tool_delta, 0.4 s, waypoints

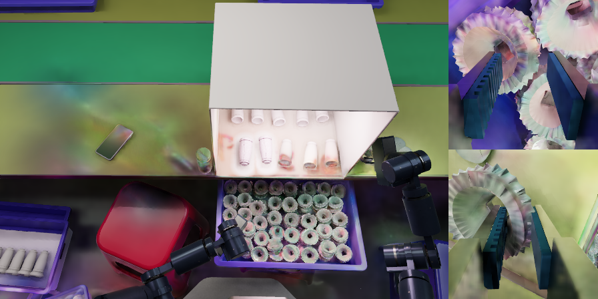R 524 1109 524, -5 90 44, 15 44 -89, 15. L 13 1339 273, 4 100 4, 61 -6 79, 28. Camera 1158, -1 89 46, 100 1 0

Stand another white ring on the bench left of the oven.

R501506514499500500485 L500499516499500500499
